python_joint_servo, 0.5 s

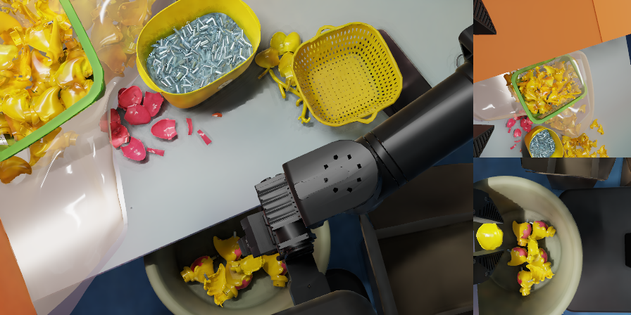R joints -92 -43 119 -139 17 12 73, 228 -67 54, 0 1 -100, 0 100 1, 37. L joints -25 138 12 -95 141 79 -3, 371 345 524, 52 -15 -84, -26 -97 2, 108. Camera 150 16 1026, 23 -8 -97, -34 -94 0
right.servo_j([-1.612, -0.743, 2.072, -2.429, 0.294, 0.205, 1.272])
right.gripper.move(0.037)
left.servo_j([-0.438, 2.402, 0.203, -1.664, 2.455, 1.386, -0.060])
left.gripper.move(0.108)

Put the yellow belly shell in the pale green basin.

right.servo_j([-1.610, -0.743, 2.075, -2.429, 0.296, 0.205, 1.272])
right.gripper.move(0.047)
